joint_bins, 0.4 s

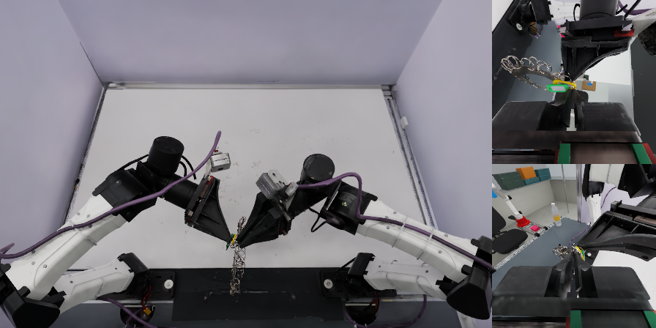R joints 55 61 50 8 -67 2, 29 12 323, -53 85 -2, 85 52 -7, 2. L joints -42 58 59 -36 67 -53, 40 46 332, -37 -90 -23, -17 -18 97, 2. Camera -172 9 946, 52 0 -86, -1 -100 0

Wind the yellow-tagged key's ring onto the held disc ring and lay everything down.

128 128 128 127 129 128 0 129 128 129 126 128 129 0
